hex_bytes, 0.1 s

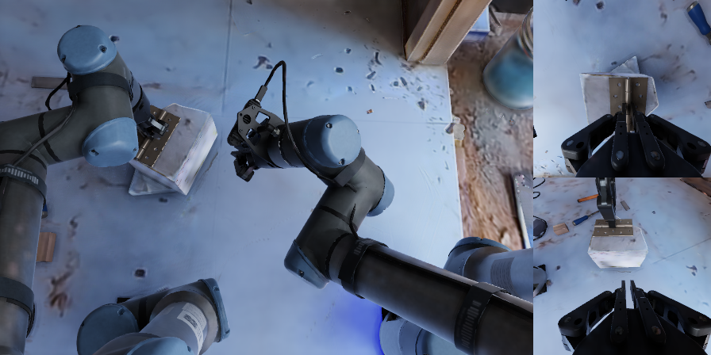R -67 794 294, -53 81 25, 43 0 90, 12. L -262 807 342, 0 100 0, -90 0 43, 11. Camera 973, -1 96 29, 100 1 0

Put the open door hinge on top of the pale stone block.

800800800800800800DC97FB8047F4800800800FFF
